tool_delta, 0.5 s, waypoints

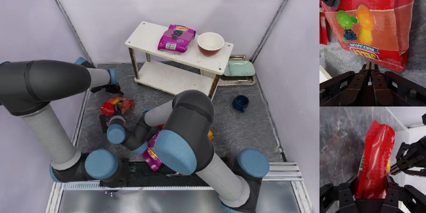R -274 868 477, -21 64 74, -8 -77 64, 43. L -284 891 614, 62 77 -17, -75 64 19, 1. Camera 947, -4 86 50, 100 5 0

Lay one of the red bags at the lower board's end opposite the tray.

R504533459499500500457 L519444422500499501499
